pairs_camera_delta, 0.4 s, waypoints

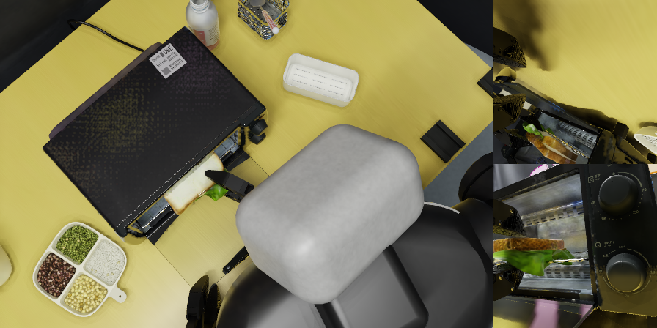R -70 26 1086, -90 -42 10, -3 28 96, 32. L -74 244 1108, 13 -80 58, -40 -58 -71, 35. Camera 1173, 0 -19 -98

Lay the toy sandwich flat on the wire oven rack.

R: position x=+0 y=+1 z=+1 rotation rx=-0.3 ry=+0.4 rz=+0.1 grip=+6 | L: position x=+0 y=+0 z=+0 rotation rx=+0.5 ry=-0.3 rz=-0.4 grip=-2
